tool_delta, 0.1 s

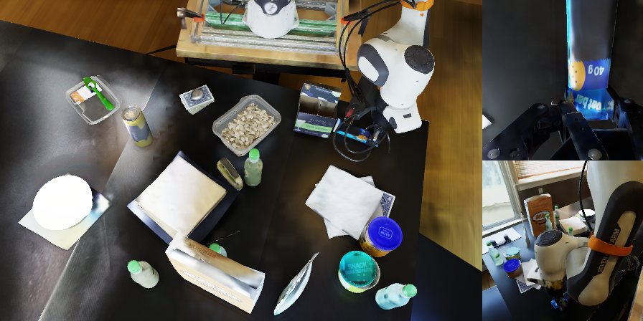R 387 979 564, 0 100 -1, 45 1 89, 35. Camera 1001, 0 89 45, 100 0 0

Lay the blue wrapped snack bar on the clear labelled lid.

R502500429500501500465
